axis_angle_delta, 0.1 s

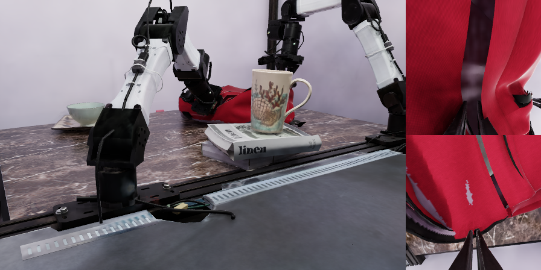R 407 -344 133, -1 17 -99, 98 -20 -4, 9. L 445 -81 41, 38 -67 -64, 15 -64 75, 18. Camera -552 563 269, 83 -49 -25, -51 -86 -1

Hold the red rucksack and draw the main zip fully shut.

right position: -0.1 0.8 -0.1; rotation: 0.81 0.14 0.57 1.5; gripper: 0.0
left position: 1.1 0.9 -0.7; rotation: -0.10 0.42 0.90 5.0; gripper: 2.8
